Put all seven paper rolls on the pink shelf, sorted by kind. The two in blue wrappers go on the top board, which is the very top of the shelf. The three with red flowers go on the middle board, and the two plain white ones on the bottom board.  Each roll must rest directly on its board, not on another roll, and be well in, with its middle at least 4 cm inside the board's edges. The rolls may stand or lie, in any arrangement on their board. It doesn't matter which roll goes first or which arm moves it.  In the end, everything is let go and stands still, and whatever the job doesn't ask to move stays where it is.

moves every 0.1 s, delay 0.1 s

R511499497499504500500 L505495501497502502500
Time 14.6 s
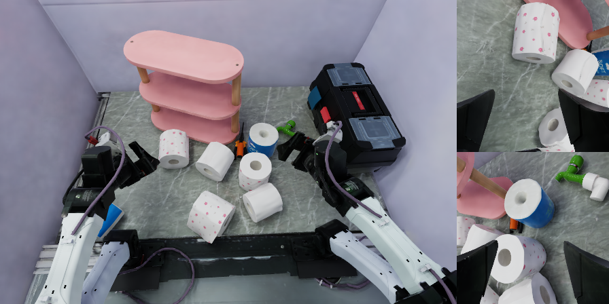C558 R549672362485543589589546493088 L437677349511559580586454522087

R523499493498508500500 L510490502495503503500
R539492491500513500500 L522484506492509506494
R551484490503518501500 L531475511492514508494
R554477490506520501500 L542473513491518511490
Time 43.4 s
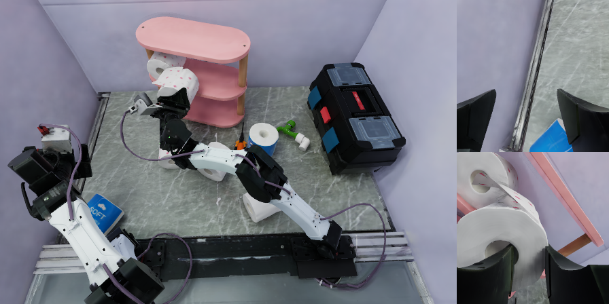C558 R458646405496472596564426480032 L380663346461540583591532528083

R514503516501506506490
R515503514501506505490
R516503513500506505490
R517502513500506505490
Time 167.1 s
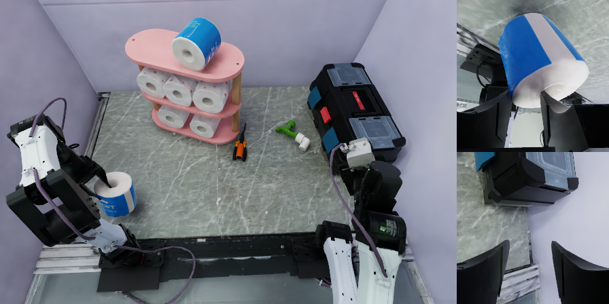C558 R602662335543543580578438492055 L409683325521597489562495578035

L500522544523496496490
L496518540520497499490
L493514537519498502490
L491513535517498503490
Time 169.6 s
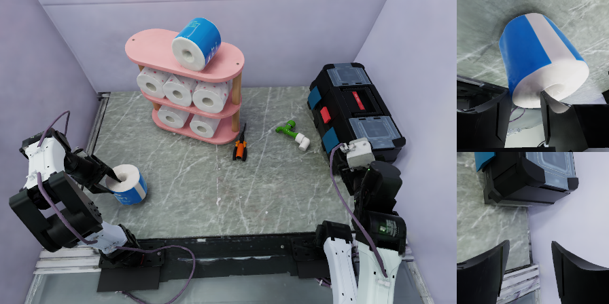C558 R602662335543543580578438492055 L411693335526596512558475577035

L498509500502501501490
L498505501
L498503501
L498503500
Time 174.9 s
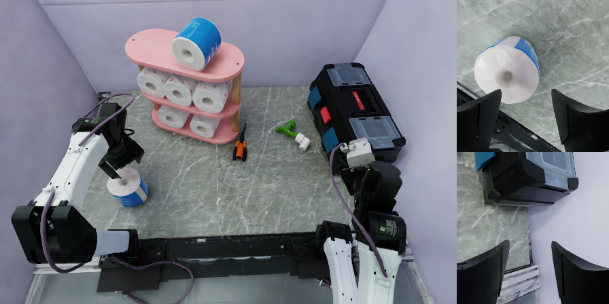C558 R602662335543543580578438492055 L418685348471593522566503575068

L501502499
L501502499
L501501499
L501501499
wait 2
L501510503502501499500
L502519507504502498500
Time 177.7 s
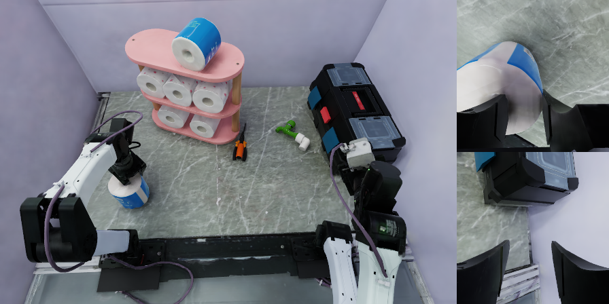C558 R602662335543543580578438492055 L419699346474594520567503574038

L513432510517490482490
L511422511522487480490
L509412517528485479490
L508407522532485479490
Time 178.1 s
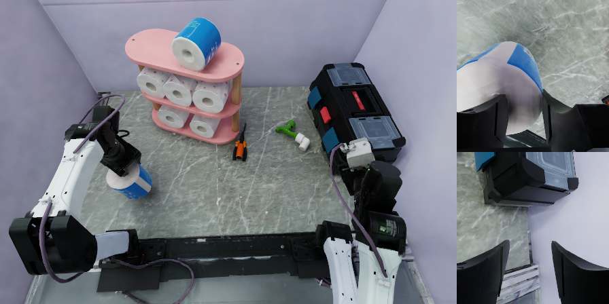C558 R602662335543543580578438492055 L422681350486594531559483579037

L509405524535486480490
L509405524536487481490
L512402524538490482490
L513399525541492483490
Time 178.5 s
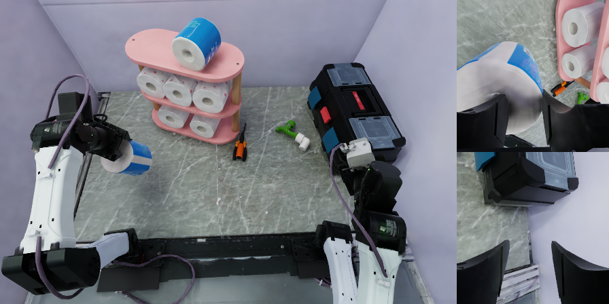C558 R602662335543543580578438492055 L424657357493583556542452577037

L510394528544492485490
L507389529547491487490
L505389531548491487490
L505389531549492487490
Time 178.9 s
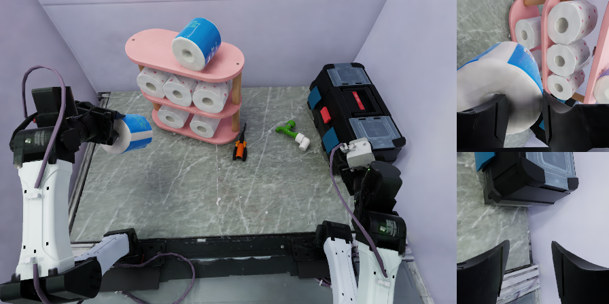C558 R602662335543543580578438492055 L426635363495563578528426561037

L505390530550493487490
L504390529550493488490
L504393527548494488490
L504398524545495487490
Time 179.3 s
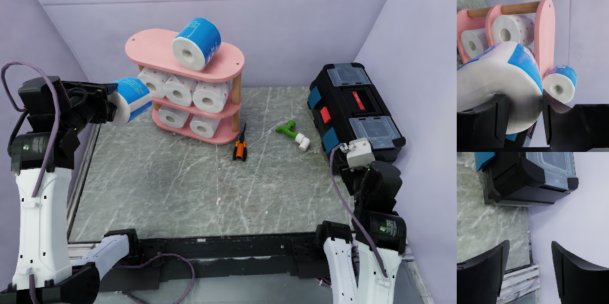C558 R602662335543543580578438492055 L427613372495534594516408535037

L504415529536497488490
L505432535528498489490
L507449538520500491490
L509455535517501493490
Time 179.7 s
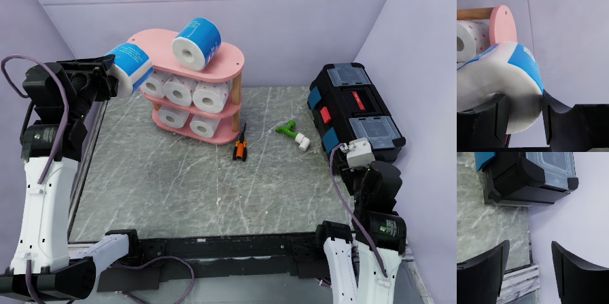C558 R602662335543543580578438492055 L429602383494516599506402516037

L507456524516501496490
L504457516515501498490
L502454506516501499490
L501451500517500499490
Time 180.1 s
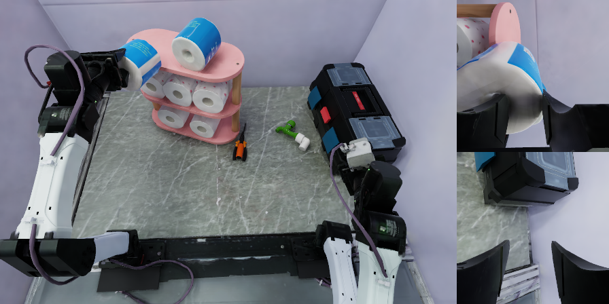C558 R602662335543543580578438492055 L431606394496520598503402520037

L500449495518500499490
L500447494518500499490
L500448494518500499490
L500449494517500499490
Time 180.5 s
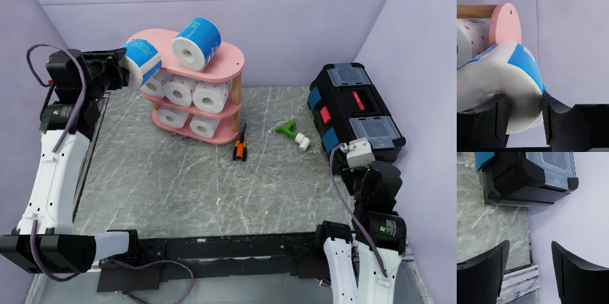C558 R602662335543543580578438492055 L431606395496520598503402520037

L500452494517500499490
L500462495514500499490
L501475496510500499490
L500485496506500499490
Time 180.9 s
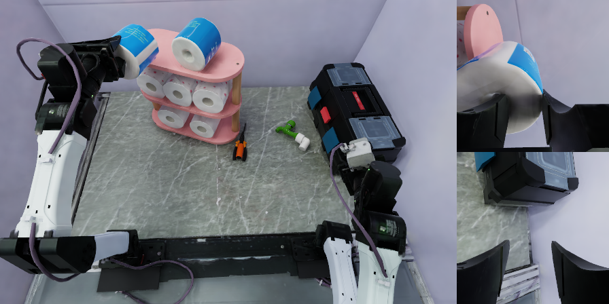C558 R602662335543543580578438492055 L431596394496509599503400509037

L500491497503500500490
L500496498
hold
hold
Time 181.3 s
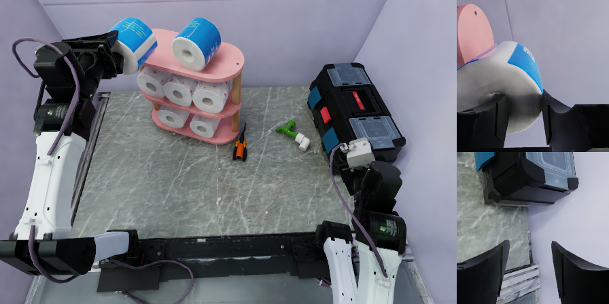C558 R602662335543543580578438492055 L431592393496505600502400505037

L500502500
L500502500
L500502500
L500503500
L500504500
L500504501
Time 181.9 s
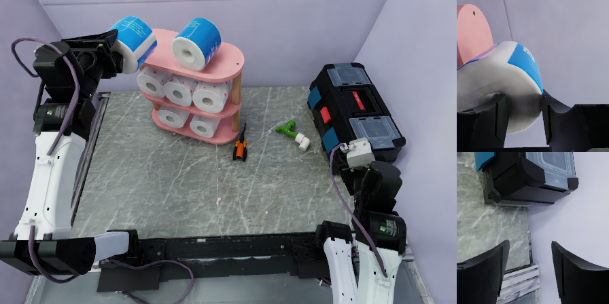C558 R602662335543543580578438492055 L431592393496504600502400504037

L500504501
L500504500
L502494509502498500490
L505484518506496499490
L510487532506496499490
L513496545505497499490
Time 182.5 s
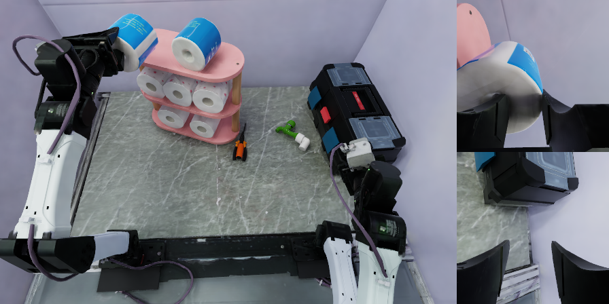C558 R602662335543543580578438492055 L433590395495502600503400502037

L514508552502498499490
L515513554
L515517548500499500490
L514519542500500500490
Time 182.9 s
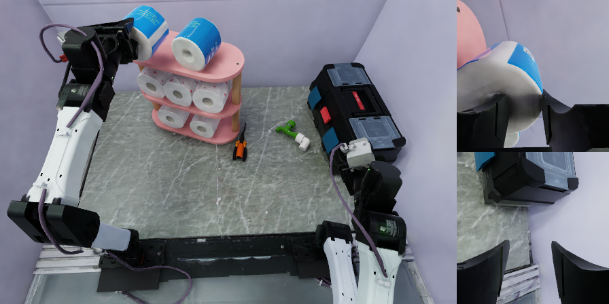C558 R602662335543543580578438492055 L438594409494504600503400504037

L510518532
L507515525
L505511519502500499490
L504511516501500499490
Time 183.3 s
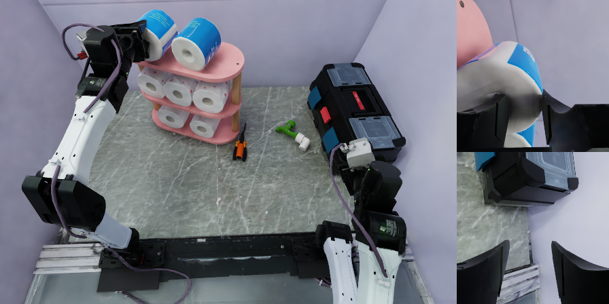C558 R602662335543543580578438492055 L441600418495506600503400506037

L503511513
L502511511
L502508508
L501505506
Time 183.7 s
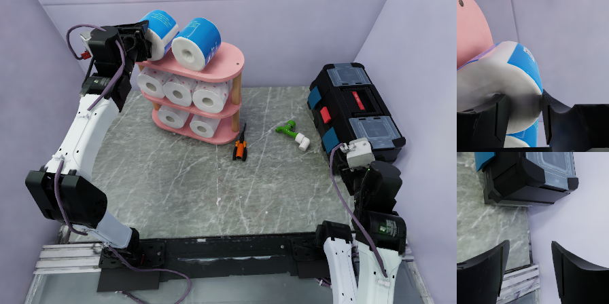C558 R602662335543543580578438492055 L442602420495506600503400506037

L500505506501500500530
L500506506501500500530
L500507506501500500532
L500513506498500500507
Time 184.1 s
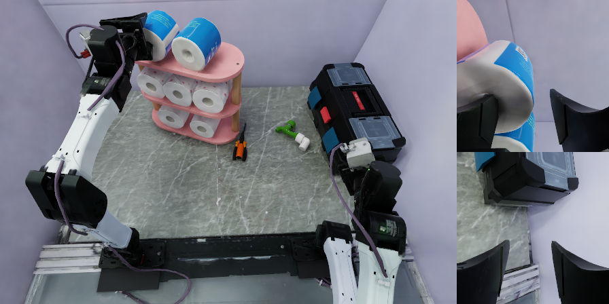C558 R602662335543543580578438492055 L442600421495503600503400503065

L500521500495501500507
L500527493492502501500
L497527487491502501506
L495522481491502502500
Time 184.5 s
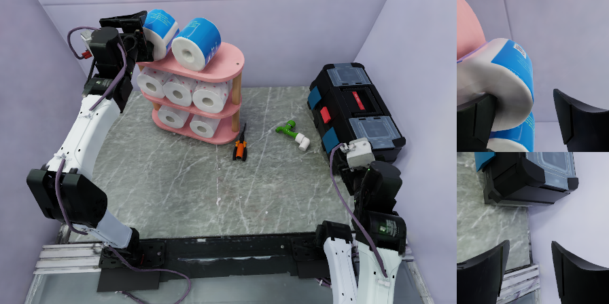C558 R602662335543543580578438492055 L442601421495502600502400502073

L494516474492503501506
L491515470492502502500
L487521466491502502506
L486525464490502502500
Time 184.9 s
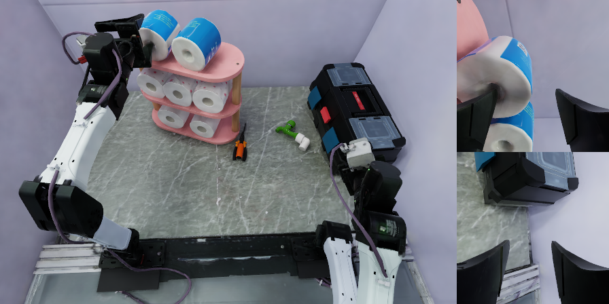C558 R602662335543543580578438492055 L441600414496502600502400502080

L485528460489502502506
L484527457489502502500
L485524458490502502500
L485522460491501501500
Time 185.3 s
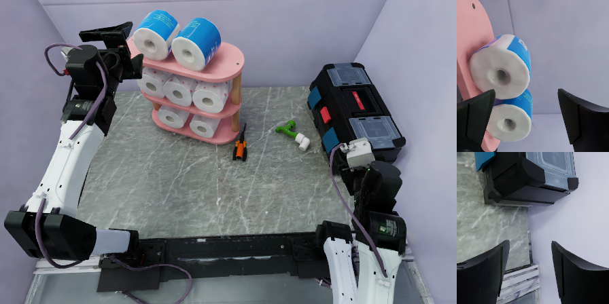C558 R602662335543543580578438492055 L436599402496502600502400502086

L488517468493500501500
L489515475494500501500
L493519487493500501500
L496525496491501501500
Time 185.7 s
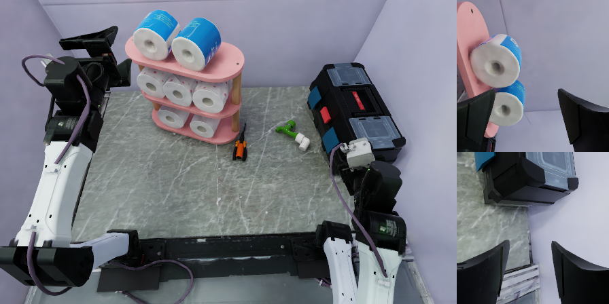C558 R602662335543543580578438492055 L432594391495497600502400497086

L499531502489501501500
L500533504489501501500
L500533504489501501500
L500532504489501501500
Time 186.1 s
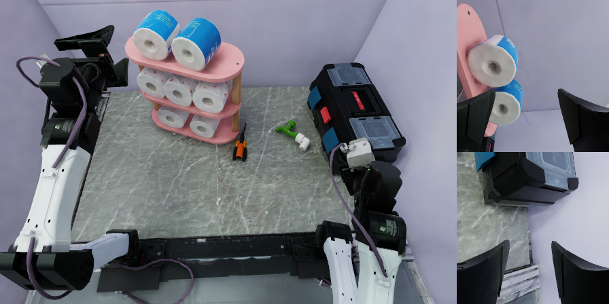C558 R602662335543543580578438492055 L431593390494496600502400496086

L500527502490501501500
L499519501493501501500
L500512500495501501500
L500507500
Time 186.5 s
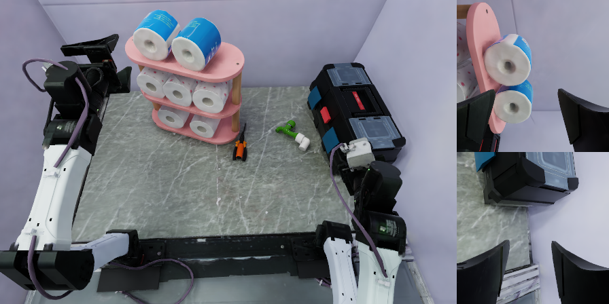C558 R602662335543543580578438492055 L431600390495504600502400504086

hold
L500498500
L500496500
L500496500
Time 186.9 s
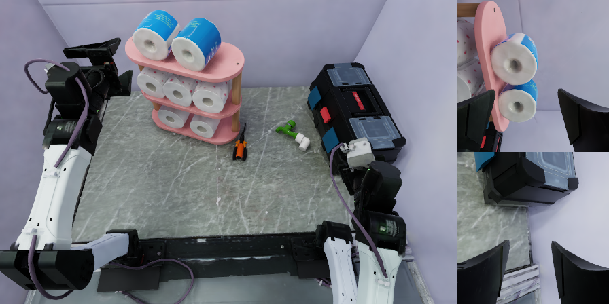C558 R602662335543543580578438492055 L431602390496507600502400507086

L500496500
L500496500
L500496500
L500496500
L500496500
L500496500
L500496500
L500496500
L500496500
L499496500
L499496500
L500497500
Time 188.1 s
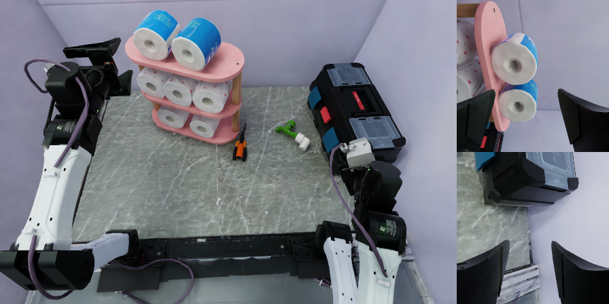C558 R602662335543543580578438492055 L431602390496506600502400506086

hold
hold
hold
hold
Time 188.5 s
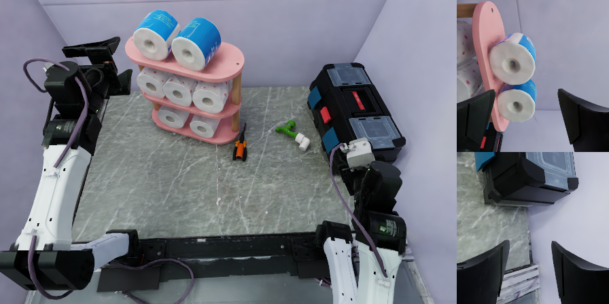C558 R602662335543543580578438492055 L431601390496506600502400506086

done
